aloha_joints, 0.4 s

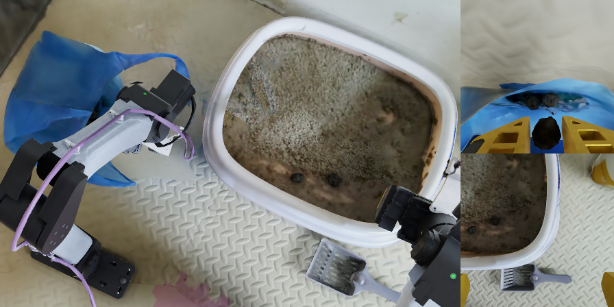R joints -13 78 98 -84 -6 -12, 278 -275 303, 45 1 -89, 0 -100 -1, 93. L joints -9 94 54 -54 -34 69, 262 281 60, 3 57 -82, -98 -13 -13, 18. Camera 39 -65 1136, 24 11 -97, 41 -91 0
[-0.164, 1.639, 0.944, -0.949, -0.596, 1.209, 0.20, -0.227, 1.364, 1.716, -1.462, -0.109, -0.202, 1.00]

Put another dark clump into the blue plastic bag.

[-0.154, 1.605, 0.939, -0.923, -0.648, 1.233, 0.15, -0.227, 1.364, 1.716, -1.462, -0.109, -0.202, 1.00]
